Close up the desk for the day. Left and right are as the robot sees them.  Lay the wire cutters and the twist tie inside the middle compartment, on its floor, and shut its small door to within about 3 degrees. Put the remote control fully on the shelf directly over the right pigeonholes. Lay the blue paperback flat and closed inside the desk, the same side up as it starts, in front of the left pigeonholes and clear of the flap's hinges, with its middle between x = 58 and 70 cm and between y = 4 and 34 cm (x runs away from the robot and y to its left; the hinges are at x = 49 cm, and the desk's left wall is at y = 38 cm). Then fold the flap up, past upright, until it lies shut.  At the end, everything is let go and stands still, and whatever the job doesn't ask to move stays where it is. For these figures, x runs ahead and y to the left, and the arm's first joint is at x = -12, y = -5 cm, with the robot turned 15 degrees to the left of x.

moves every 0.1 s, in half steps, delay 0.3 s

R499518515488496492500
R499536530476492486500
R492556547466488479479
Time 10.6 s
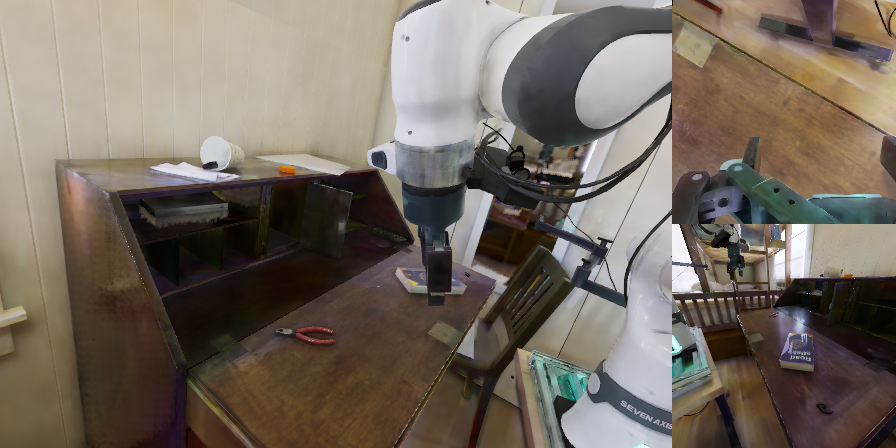C519 R539558355530594518489523403089e632455344

R485568557461486474479
R469570558466488474462
R456570554471490477472
R441564547479492479475
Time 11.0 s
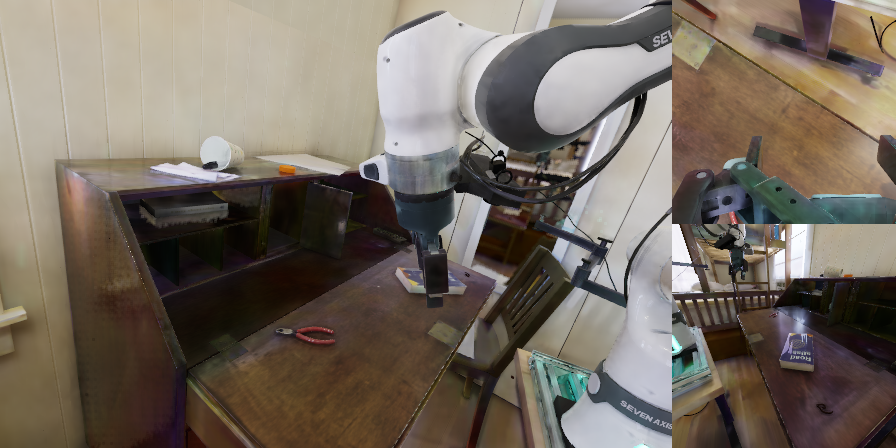C519 R540563360536593512495515401081e627455347

R433560545485492480484
R428554547492492480493
R426548551494492479500
R424544552498494481500
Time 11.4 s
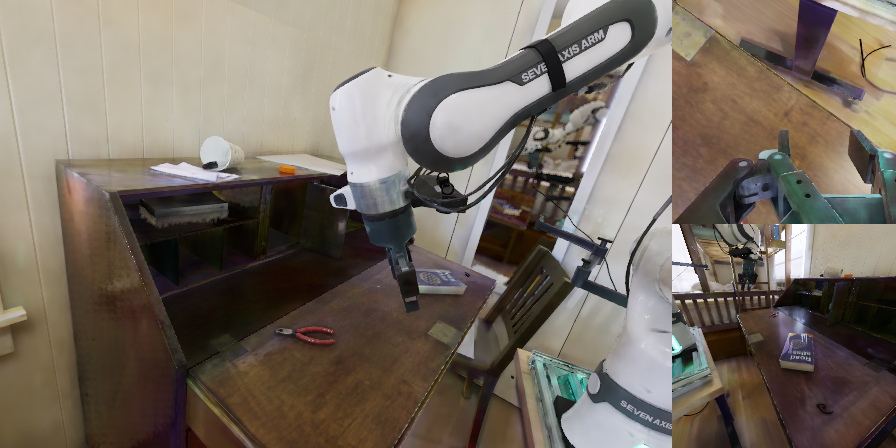C519 R536574368545589502500502400045e612457354

R419542552500494482500
R418542554502496483500
R417542551502496483500
R416542550501496485500
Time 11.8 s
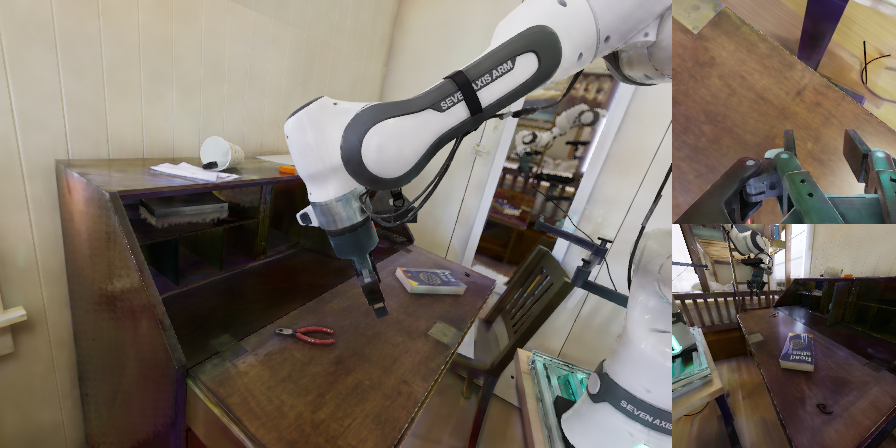C519 R526582374551586501503499400042e596464360

R414542549501496485500
R414542549503496484500
R412542548503494484500
R411542546505494485500
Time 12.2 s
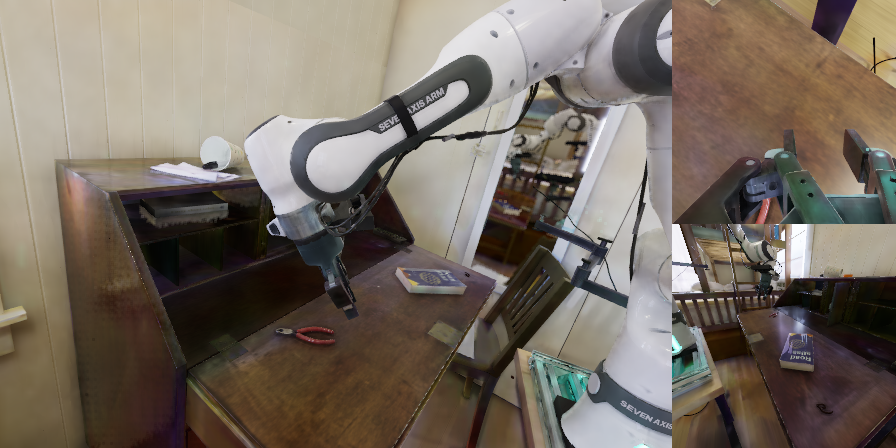C519 R517588379555584502504500400042e583472365

R415542541505496485500
R434532535503496488500
R442526532503496488500
R450520529504496491500
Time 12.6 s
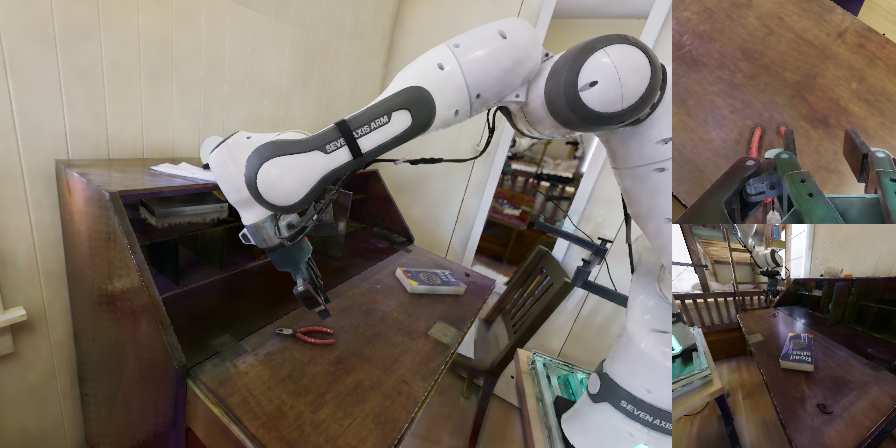C519 R504595386559580503505500400042e570487369

R456514527504496491500
R459512525504496493500
R467510522504496493500
R472510520504496493500
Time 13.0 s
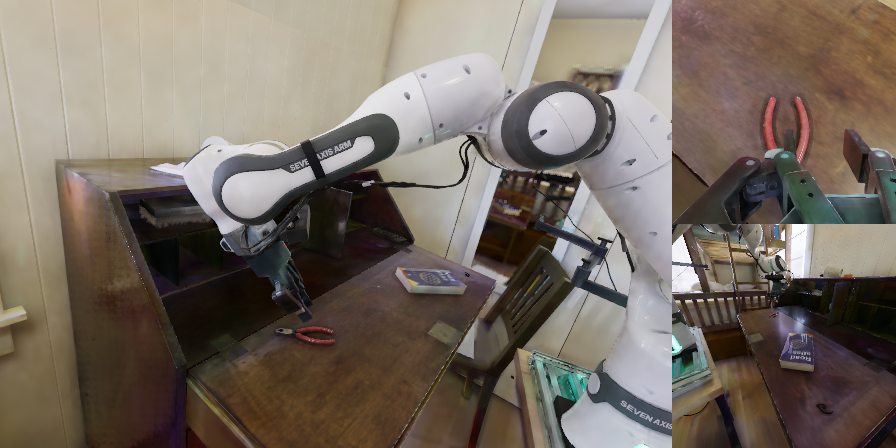C519 R496600389562578504506501400042e562500369

R478508518504498493500
R478508518503498495500
R480508517503496495500
R480506517503496495500
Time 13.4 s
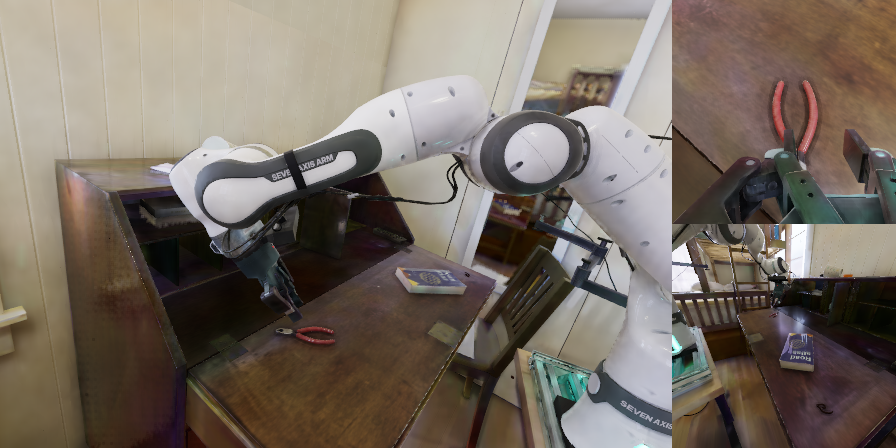C519 R492601391563577505506501400042e558508369

R487504514504496495500
R492502512504496495500
R497500510504496495500
R499496511503496495500
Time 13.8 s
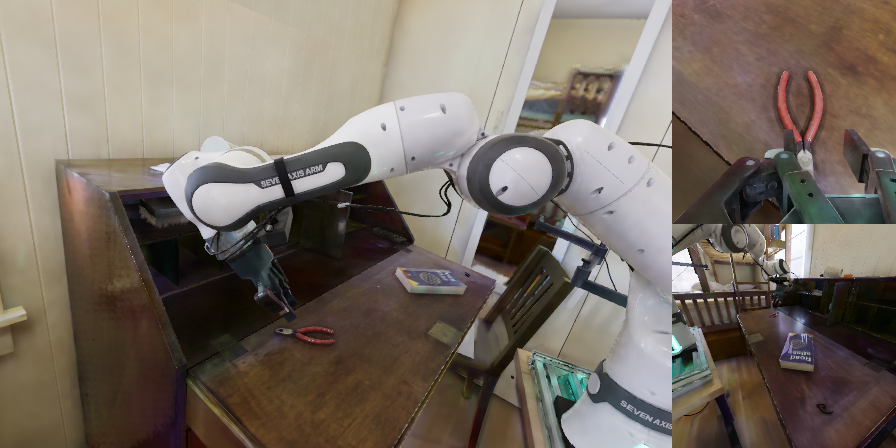C519 R489603392564576505506501400042e556516369

R501494512
R502496510
R501498507
hold
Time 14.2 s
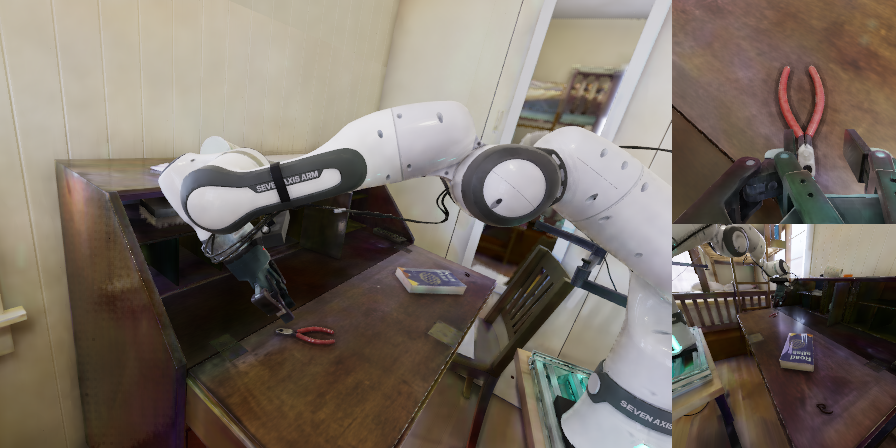C519 R488603392565576506507502400042e555519368

hold
hold
hold
hold
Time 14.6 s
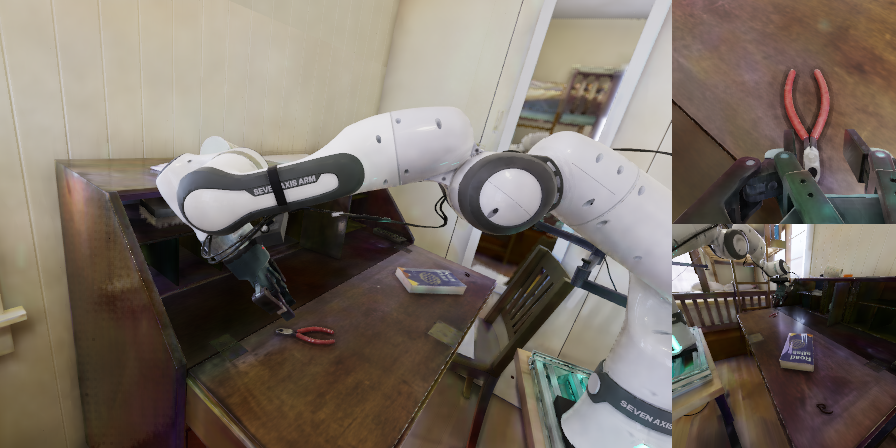C519 R488603393566575507508503400042e554521368

hold
R501520498
R501540498500498500500
R501558498
R496572498
R493568501
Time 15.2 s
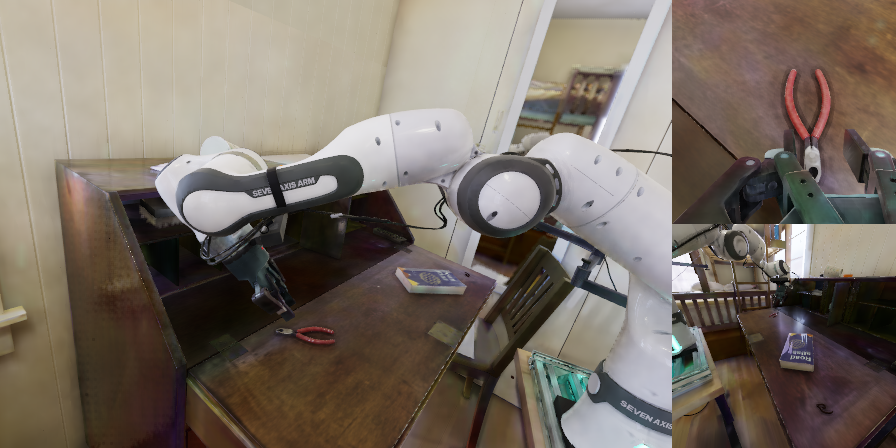C519 R488604393566575507508503400042e554523367

R490560502502498505500e497522501
R488536503501498507500
R487518500501498507500
R487506498501500507500
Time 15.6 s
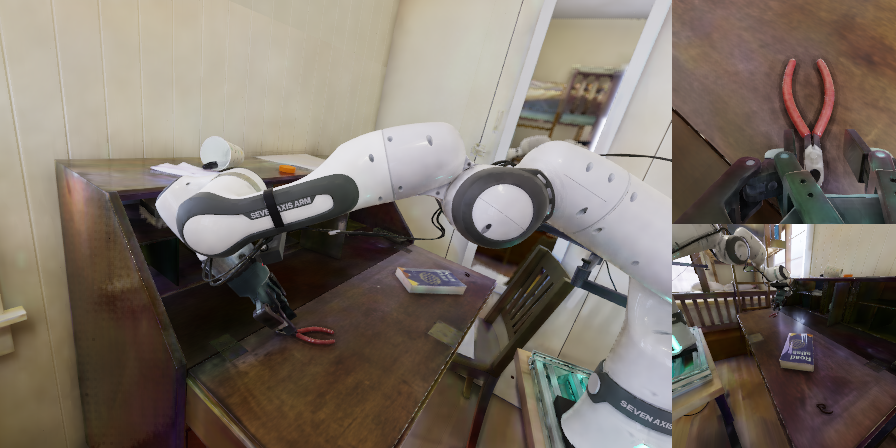C519 R490612393568573508509502400042e553526367

R487504498
R490504497500500504460
R490502497500500504460
R490504497500500504462
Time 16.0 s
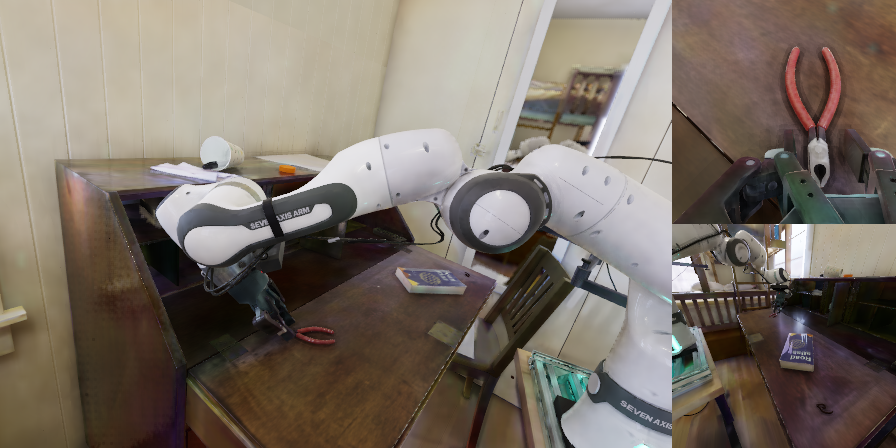C519 R490615393567574508510503401042e553528367

R492504498500500504471
R495502497501500503480
R496502498499500502485
R496502498499500502486
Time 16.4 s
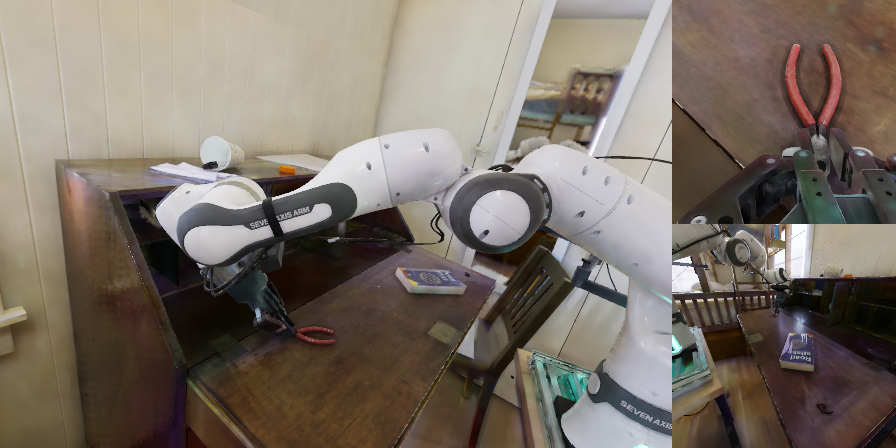C519 R489615393566574509510503401018e553528367

R496502498499500502486
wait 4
R501486498
R501470498
R503452499
R508436502
R513434502
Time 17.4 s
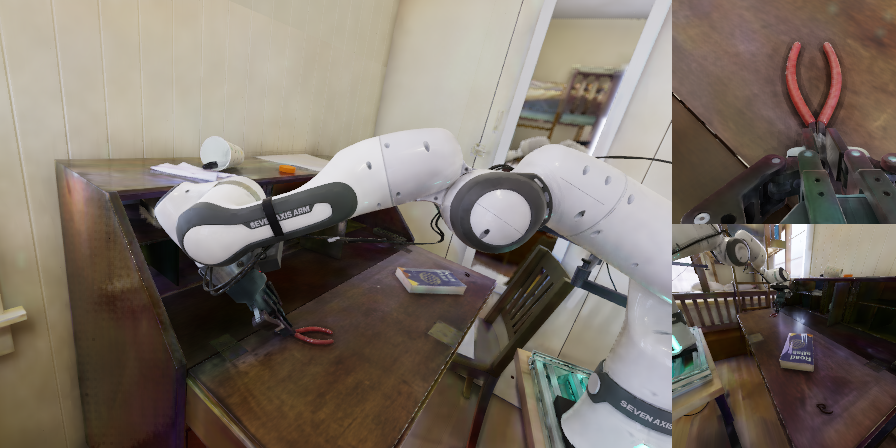C519 R488615393565575509510503401015e553527367

R520436501501502494490
R527452500500502491490
R530466499498502490490
R531476500499502488490
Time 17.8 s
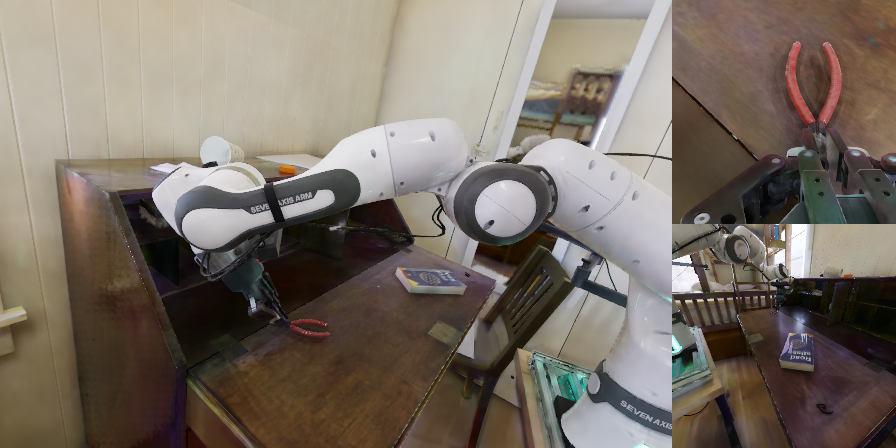C519 R485609393562578509511504401015e554525367

R531480500499502488490
R530482499498502490490
R529482501498502490490
R524482501499502493490
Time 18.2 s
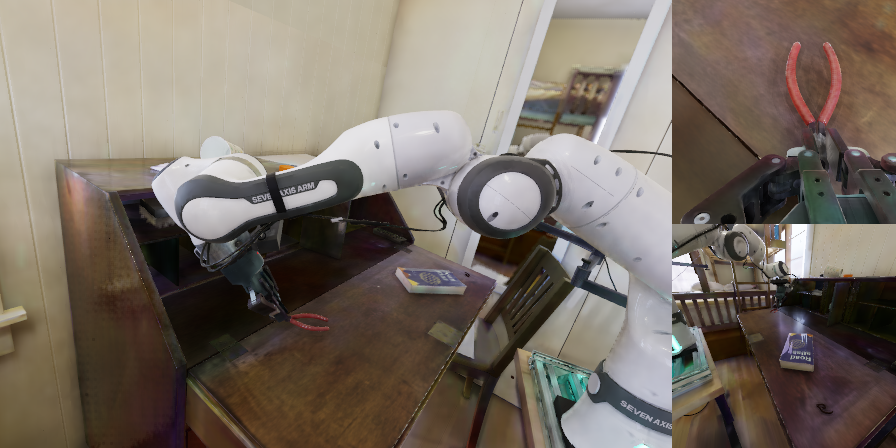C519 R485607393562578510511504401015e554522367

R516486499
R508490497
R504496497
hold
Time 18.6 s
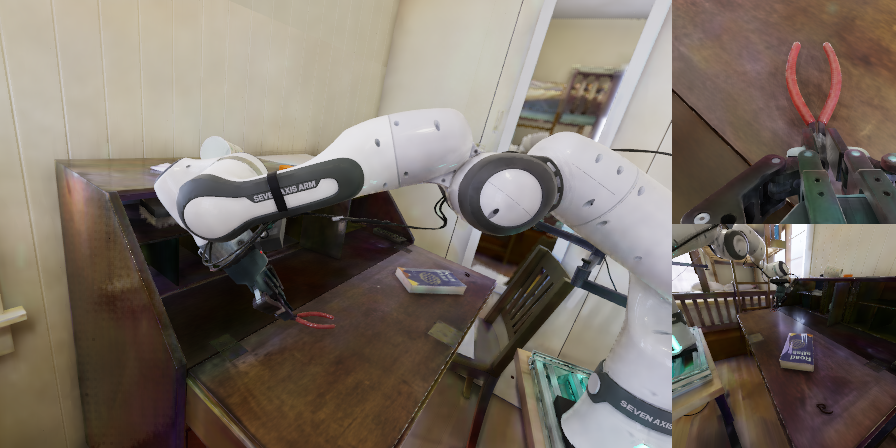C519 R488605393565576509510503401015e554521367

R499504497
R496504498
R496504498
R496502500
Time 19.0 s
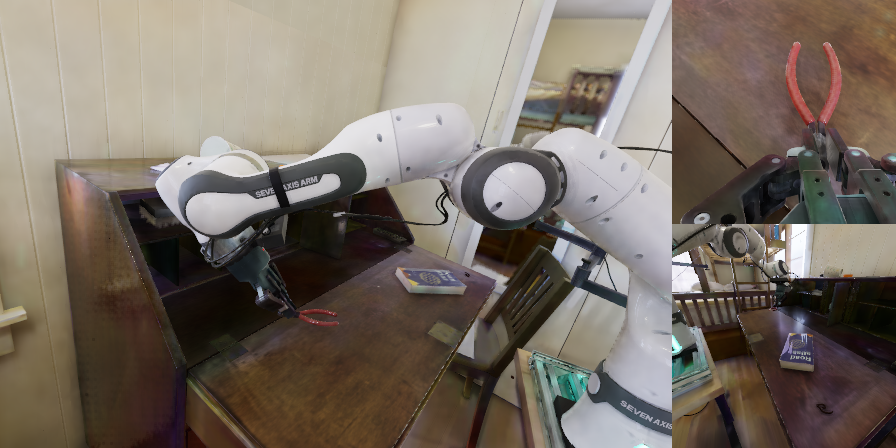C519 R489604393565575509510503401015e555519368

R496502500
R496502500
R496502500
R496502500
R512486499503510499490
R530468497506520496490
R551448496508532493490
R571432497509538491490
R581422497510542489490
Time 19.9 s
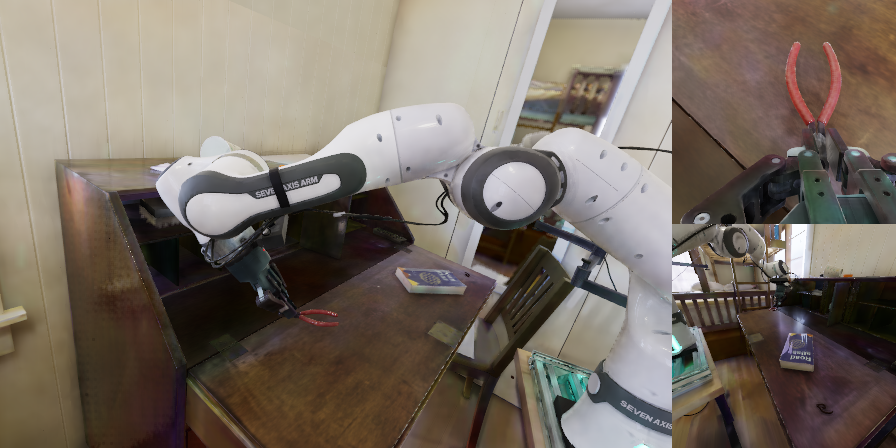C519 R489604393566575508508504400015e555518368

R588418498512544490490
R589420499512548490490
R591422500513550491490
R588430503513552491490
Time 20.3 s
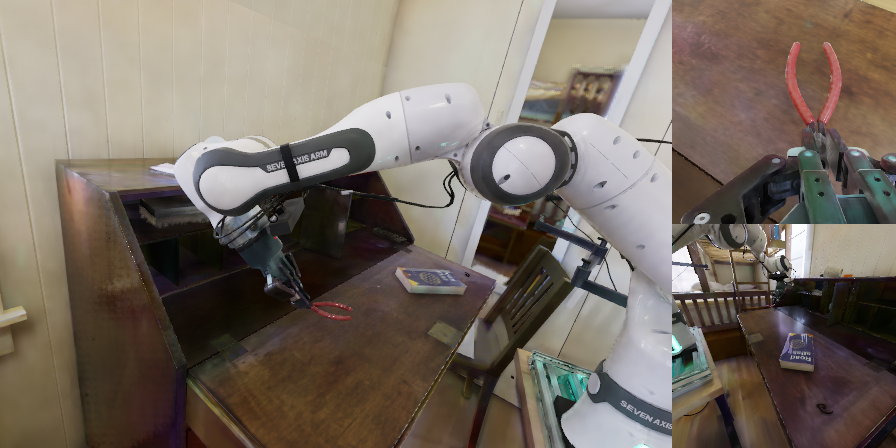C519 R495597393568573500493507400015e557512370

R584436505512554493490
R574444507512556495490
R566450510512558497490
R556458514511558501490
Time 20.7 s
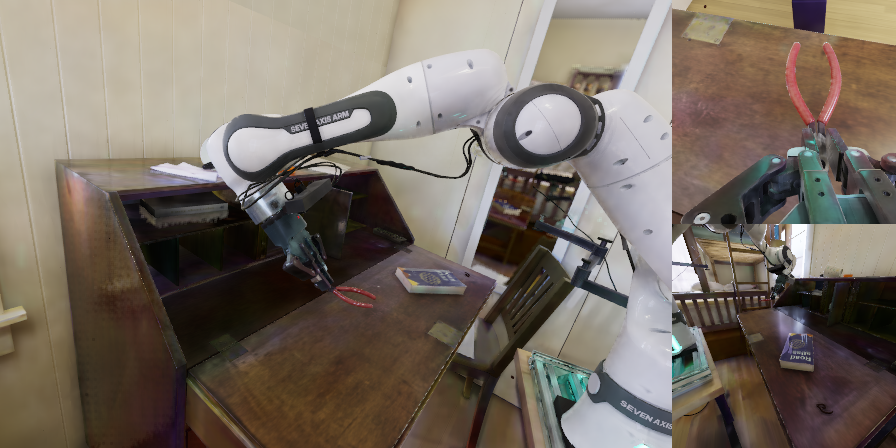C519 R505586394569572487469512406015e564499374

R548466517512558503490
R540474519511556505490
R535478519511556505490
R528482520511558505490
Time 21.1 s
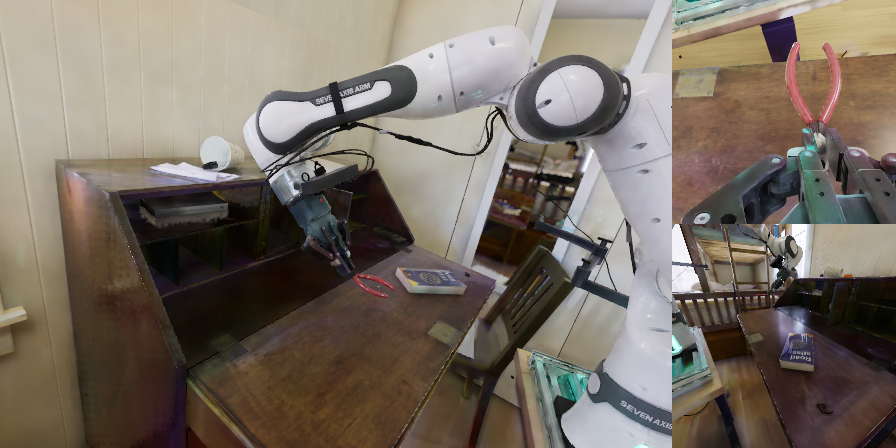C519 R514578397565571471445518419015e572488377

R523486522510558507490
R517488524510558507490
R515490525509558509490
R511492528509558509490
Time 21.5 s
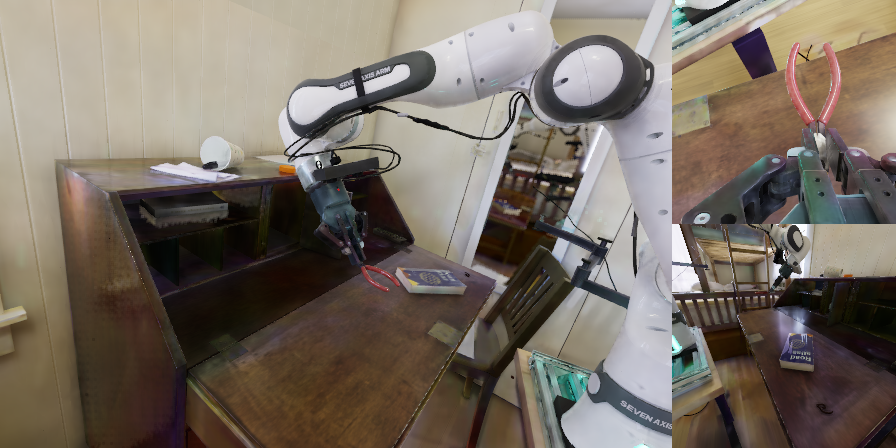C519 R519573401551573456421520441015e581480379

R508494529509558509490
R506496529509558509490
R503498530508558511490
R500500531508558511490
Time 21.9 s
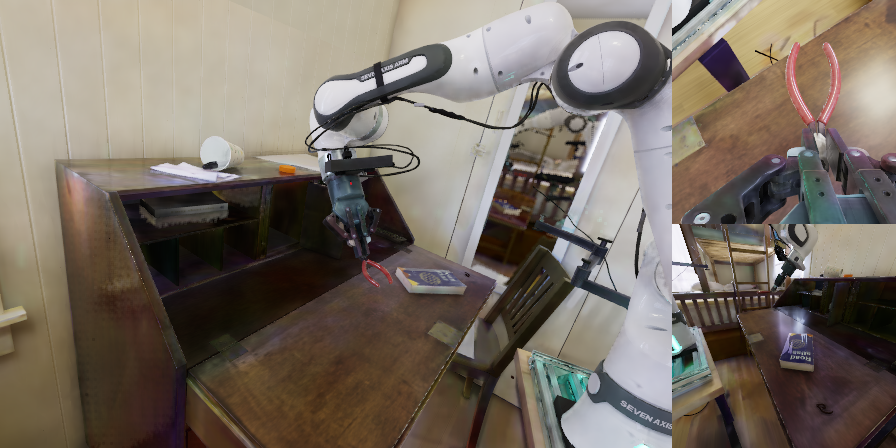C519 R521572406534577446407518467015e588475380

R499502533506558510490
R497502534506558510490
R496504536506558510490
R492506539505558509490
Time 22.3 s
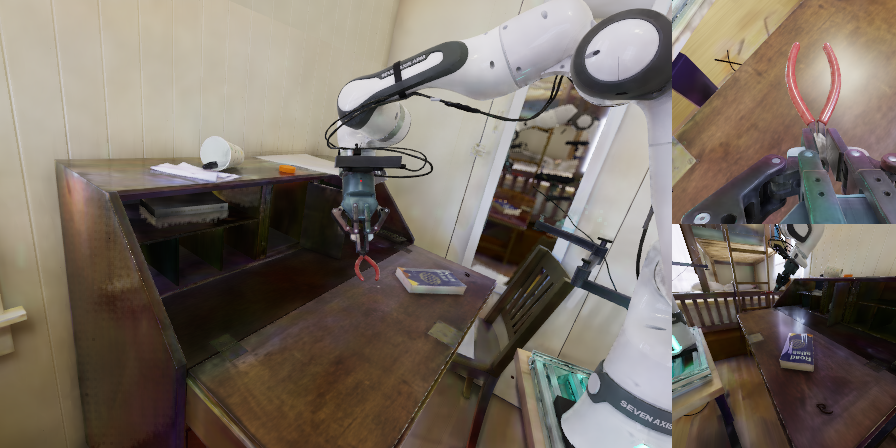C519 R521572411514580441401514495015e594470380

R490506539504558511490
R489508541504558511490
R488510543504558511490
R487510545504558511490
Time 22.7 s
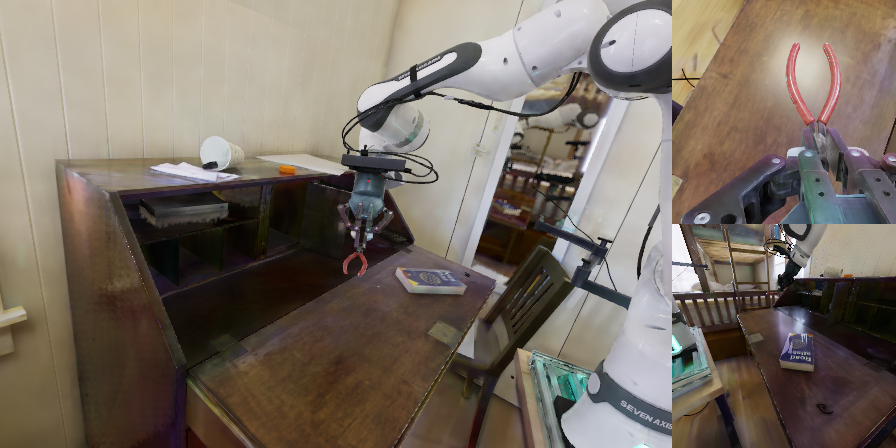C519 R520573418493581441403509524015e600467379

R484510546504558511490
R483512548502558510490
R483512549502558510490
R482514551502556510490
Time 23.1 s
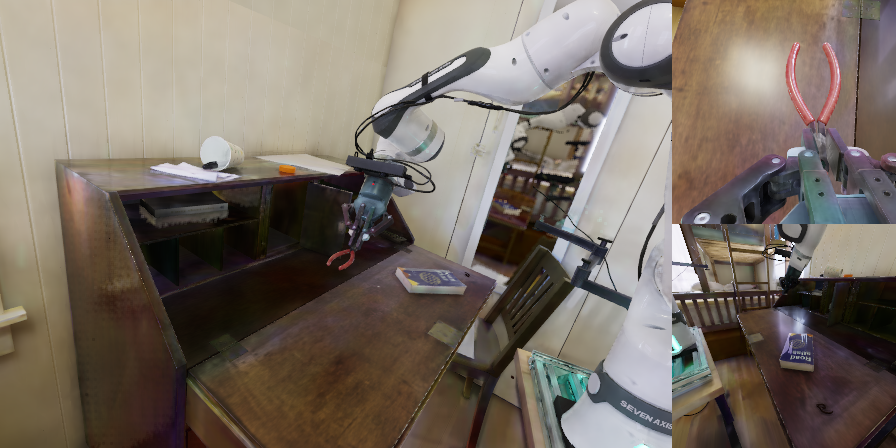C519 R517576424472580447414503551015e603465378

R481514553502556510490
R480516555502556510490
R477518556502556510490
R475520557499556511490
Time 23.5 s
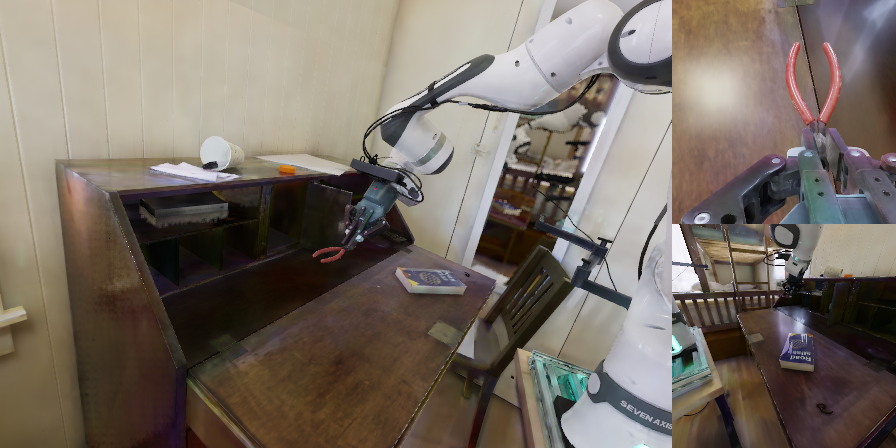C519 R514579432454578458432499573015e605464377

R470522557499556511490
R467528559500556509490
R465534563500554509490
R461538566501554507490
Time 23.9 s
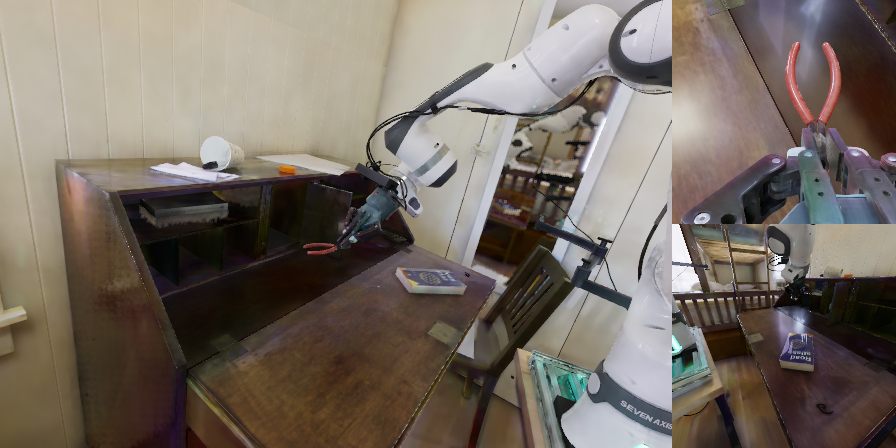C519 R511582440439575474456496590015e605464377

R459542567501552507490
R454542571503552508490
R449542577503550508490
R444546584504550506490
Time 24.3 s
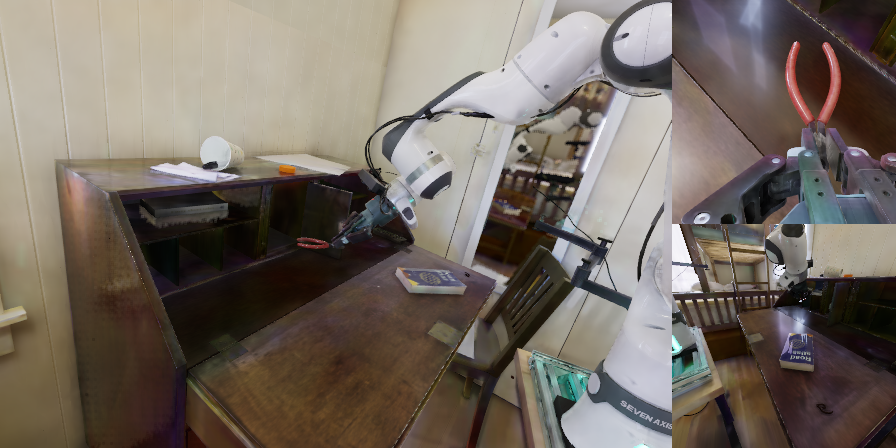C519 R507586448430571492486496599015e602466378

R442548587504550506490
R438552590504550506490
R436554591504550506490
R430554593505548504490
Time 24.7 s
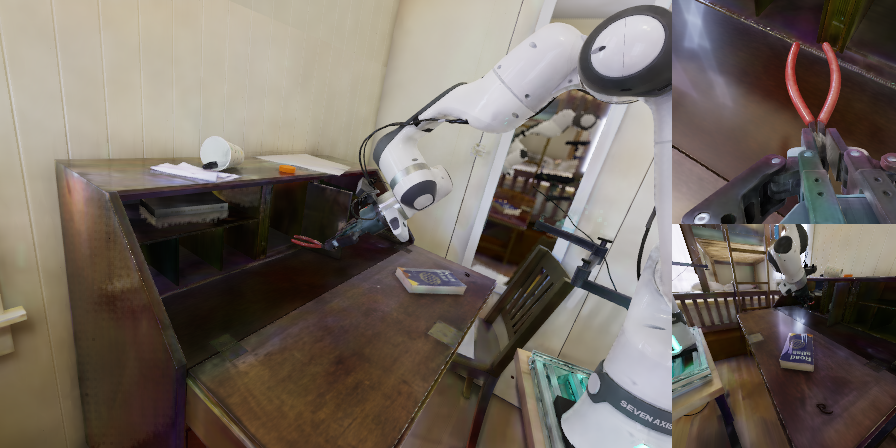C519 R503591455427568509511498599015e597469381

R428554594505544503490
R421550593506534501490
R418546591507526499490
R414540589508516497490
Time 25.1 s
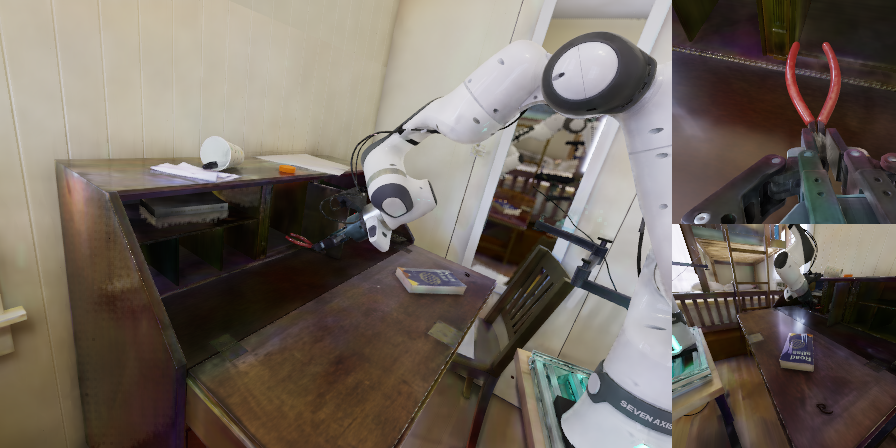C519 R496598467429564530541502591015e587478385

R411536586506512496490
R411532581504508497490
R410532574504504497490
R416528572
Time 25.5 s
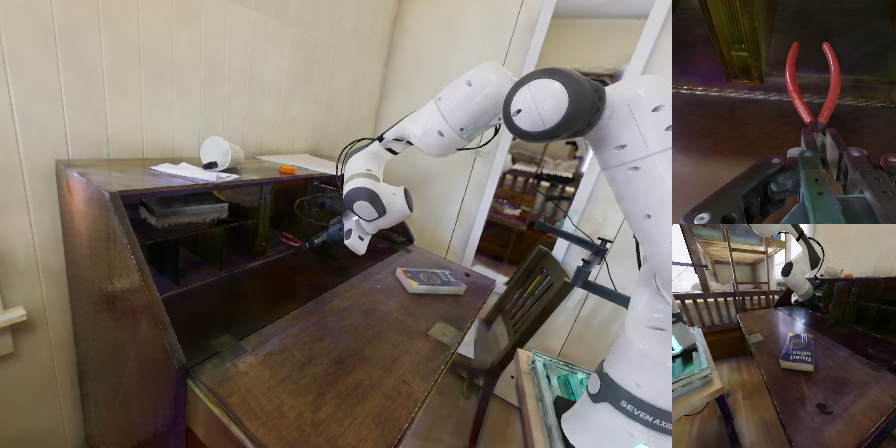C519 R486603477433563539552502585015e578489389

R422526573
R430524570504504500490
R437522565504504500490
R450518553504504500490
